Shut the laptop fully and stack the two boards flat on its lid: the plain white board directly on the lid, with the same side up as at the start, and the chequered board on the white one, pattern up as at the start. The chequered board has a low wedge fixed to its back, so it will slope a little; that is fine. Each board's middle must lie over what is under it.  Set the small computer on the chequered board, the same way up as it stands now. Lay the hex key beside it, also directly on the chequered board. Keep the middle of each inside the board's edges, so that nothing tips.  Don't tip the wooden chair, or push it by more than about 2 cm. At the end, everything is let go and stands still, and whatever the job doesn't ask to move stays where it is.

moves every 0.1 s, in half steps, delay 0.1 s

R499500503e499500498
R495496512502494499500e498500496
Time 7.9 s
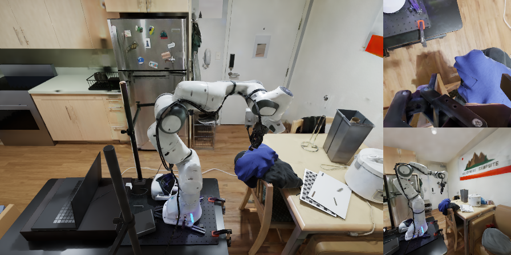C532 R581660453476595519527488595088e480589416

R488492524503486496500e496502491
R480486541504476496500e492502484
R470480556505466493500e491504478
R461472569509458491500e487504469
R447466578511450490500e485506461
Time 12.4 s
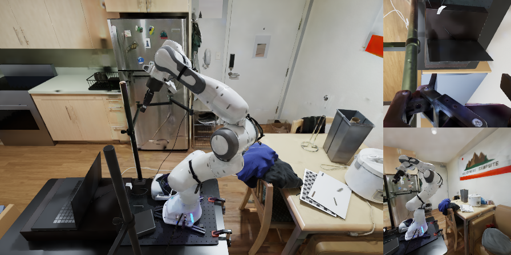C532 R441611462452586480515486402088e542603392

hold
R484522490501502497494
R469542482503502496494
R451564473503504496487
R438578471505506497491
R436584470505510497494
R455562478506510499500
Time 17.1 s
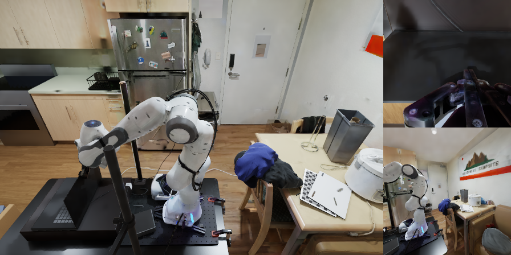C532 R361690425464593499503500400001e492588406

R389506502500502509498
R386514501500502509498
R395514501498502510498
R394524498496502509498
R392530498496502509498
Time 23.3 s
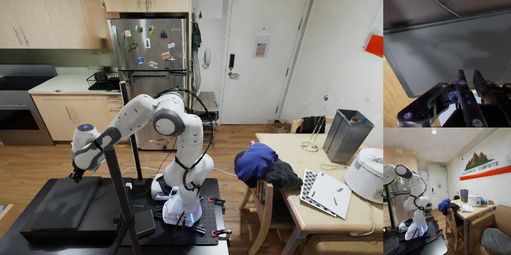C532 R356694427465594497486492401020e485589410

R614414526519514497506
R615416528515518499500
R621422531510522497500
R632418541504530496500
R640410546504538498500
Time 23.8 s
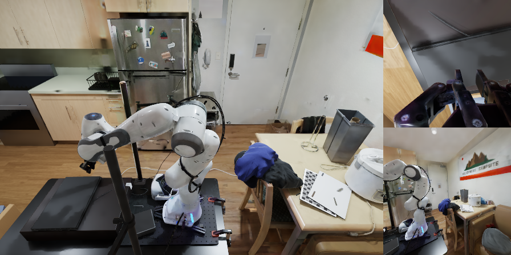C532 R377677433470595506474498404026e506593387

R641408544504542498500
R641410541504544498500
R643412540504546498500
R642414543505546497500
R642416547506546495500
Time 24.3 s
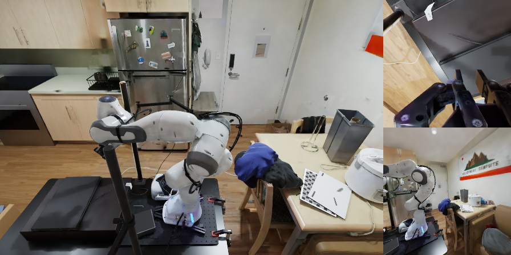C532 R397662440474596510453496412026e519600375

R641418548506546495500e540574419
R631426546506544495500e524566428
R618430544506542495500
R591444535506534495500
R569456526505526497500
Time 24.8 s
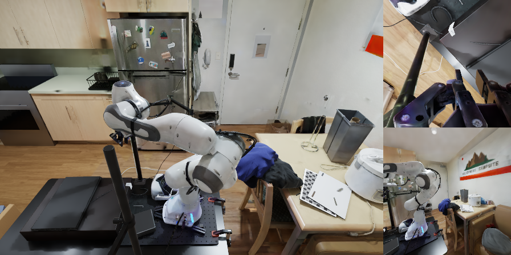C532 R418649447479597515434498425026e525609366

R544474516505518497500
R528484511505512497500
R520490508505508497500
R517492507505506497500
R517492507505506497500
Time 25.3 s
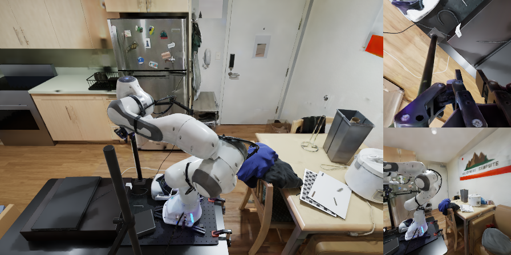C532 R422647448480597516430498428026e526611364

R517492507505506497500
R514492506504506498500
R509494504
R505498502
hold
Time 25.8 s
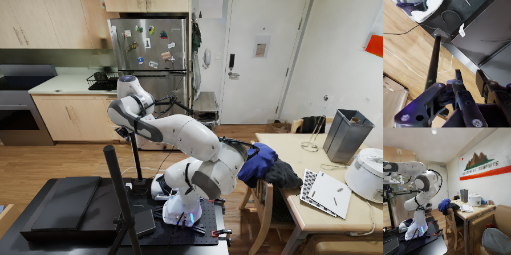C532 R424645449482597518428499430026e525612363

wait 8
R498498505e495496503
R500486522497508504500e485488505
R503466550495516507500e469478509
R511442584491526513500e448464517
R521416622488538520500e430450531
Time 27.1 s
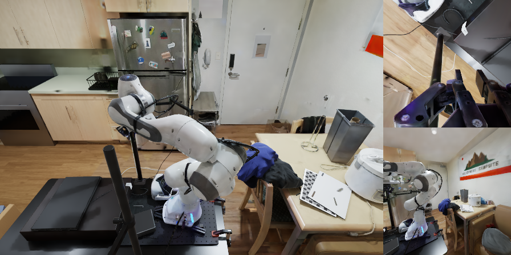C532 R425643454481596520423498436026e521611363

R541398656483548524500e416436547
R567382688483558529500e408426566
R605374714482566531500e404420584
R582406658485548523500e432436574
R618404669486556525500e436436586
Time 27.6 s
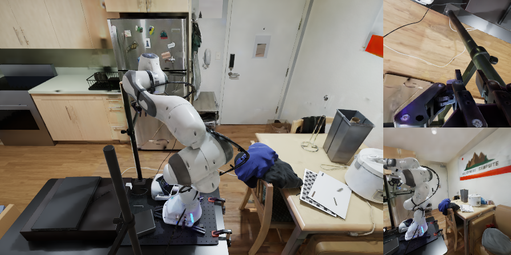C532 R441624486472593523407481468026e507603368

R668396682488568530500e440438599
R637416639490554525500e457452580
R702410652491564527500e460450598
R765408649495576530500e470450614
R711428613496560524500e481460595
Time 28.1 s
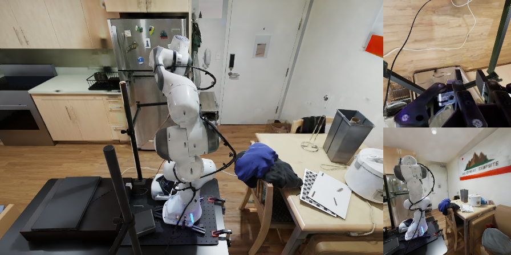C532 R476608514471590533406466509026e498594382

R777428601497572526500e492460609
R833428570500584527500e506462620
R761444548500566522500e511472597
R817446511500574522500e526474605
R703464508499550516500e527482580
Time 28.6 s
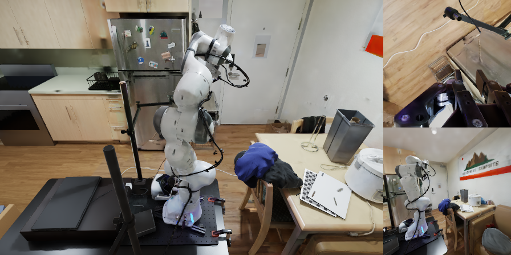C532 R534596524480586547426455551026e496589397

R775462467502566517500e541484587
R833464411504584516500e557488590
R765472423503566514500e550490573
R790476368502574513500e567494571
R789478326501580511500e581500567
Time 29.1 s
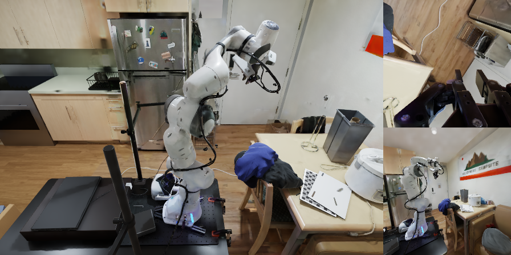C532 R593590503502584554465450579026e502587408

R717484366501560506500e568502555
R720488322498566505500e578506548
R708490295498570505500e585510540
R654492344498552505500e572510531
R647494316497554504500e577512524
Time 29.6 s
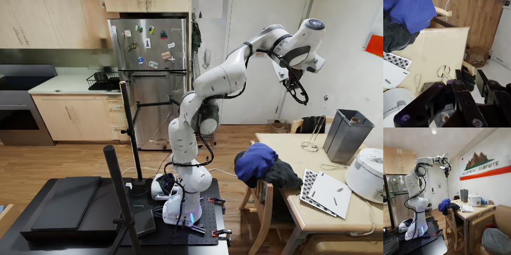C532 R630588466523585548500451587026e511587413

R629494312496556502500e578516517
R620494294494558501500e578518512
R599496305494552501500e573518508
R574498349495542503500e565518505
R552498411496528502500e553514507
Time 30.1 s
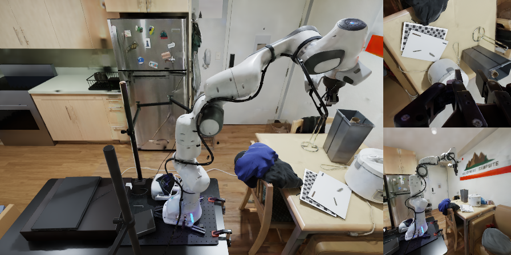C532 R648587425537586534530454584026e520589414

R536500469499514503500e540512509
R526502507
R521502523
R517504525
R513504522
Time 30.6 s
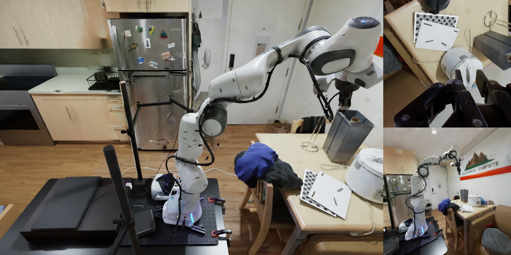C532 R651587419539587530536456582026e524590414

R511504517
R507504510
R503500505
R500500500
hold
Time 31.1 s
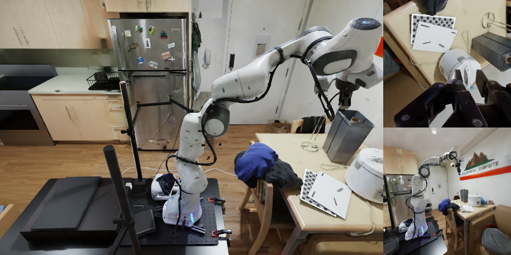C532 R653587421538587531536455582026e526591415

hold
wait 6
R507526496504500498500
R518554491505500497500
R526578485509500496500
R530592485511500495500
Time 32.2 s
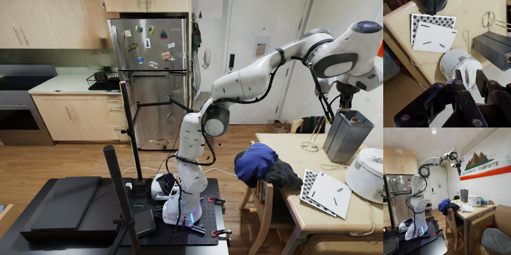C532 R655592419539587531538454580026e526591414

R529598486513498494500
R516572492511496495500
R513570491510496493500
R516570487510496493500
R521580485509496491500
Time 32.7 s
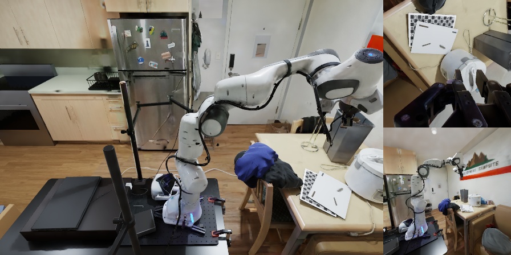C532 R661607417539585536539449577026e524590413

R517570485507496492500
R521574483507498492500
R522576482509498491500
R528584479509498491500
R523572479507498492500
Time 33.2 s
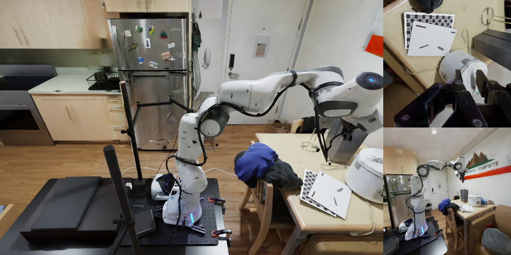C532 R665621415540582542538444574026e524590413

R528576479505498493500
R532580479505498493500
R538588477505500493500
R533574477503500492500
R535578476503500492500
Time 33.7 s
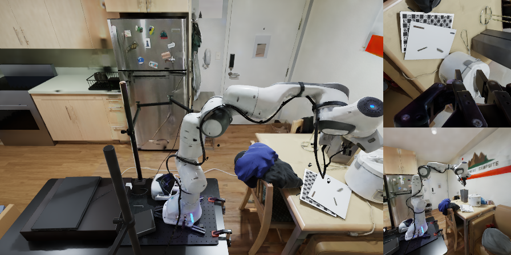C532 R670636412541578547538439570026e528591413

R535578476504500491500
R537586475504500491500
R532574475503500492500
R532578475501500493500
R534580474503500492500
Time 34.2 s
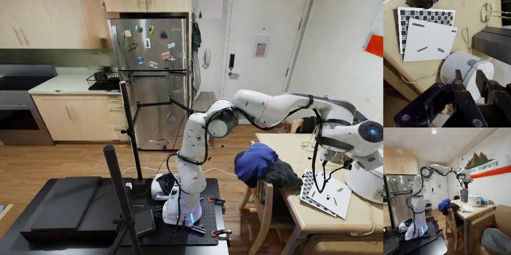C532 R676650409543575551537434566026e534594414

R538588472504500494500
R532574475501500493500
R534578474501500493500
R536580478501500493500
R539586476503500492500
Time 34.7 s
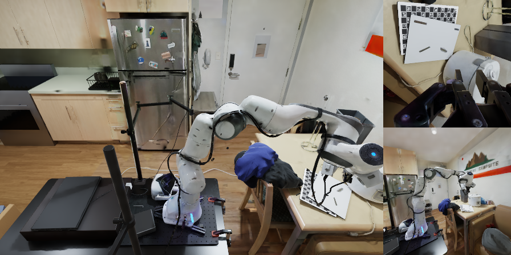C532 R680663407544572554536431562026e541598414

R536574478501500493500
R538576477501500493500
R541576475501500493500
R546582475503500492500
R541570475501500493500
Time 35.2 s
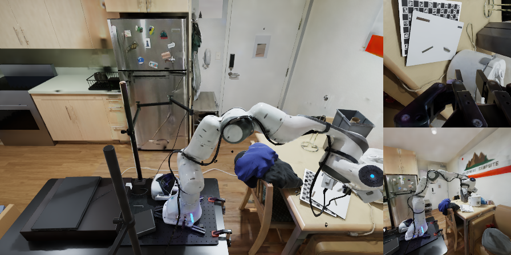C532 R684677404545568558536427558026e549603414

R541576475501500493500
R542578477502500495500
R545584478502500495500
R539572480
R539576480502498495500
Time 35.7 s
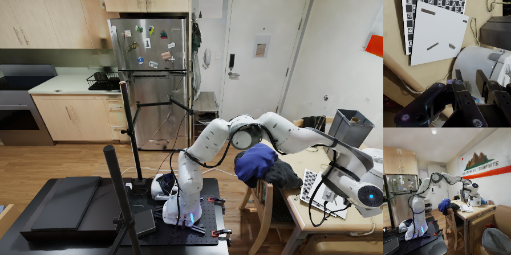C532 R690691400547565560536424553026e557611412

R541578479504496494500
R542584477505496493500
R536572478502496495500
R537576479502496495500
R540578482504496494500
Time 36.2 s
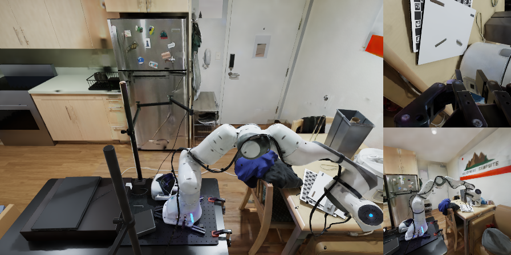C532 R696706397549561563536421549026e566622408

R543584483505496493500
R537572484504496494500
R535576485502496495500
R538580486502496495500
R538582490502496495500
